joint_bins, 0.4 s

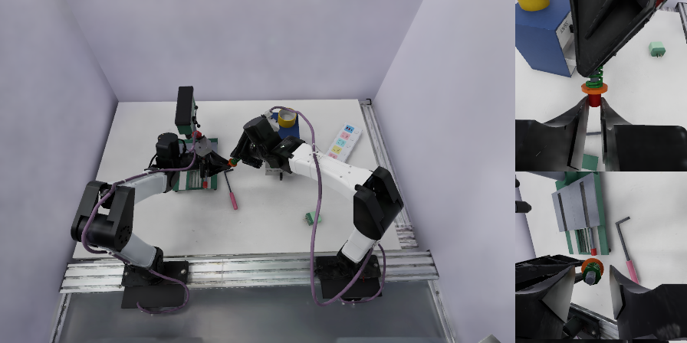R joints 45 96 77 -24 7 61, 325 32 194, 61 42 -67, -12 -79 -60, 43. L joints -13 89 40 29 65 19, 312 78 165, 18 -97 -14, -98 -19 0, 16. Camera -184 -2 954, 51 -2 -86, -3 -100 1

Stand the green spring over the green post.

128 128 127 129 128 128 126 128 128 128 128 128 128 0
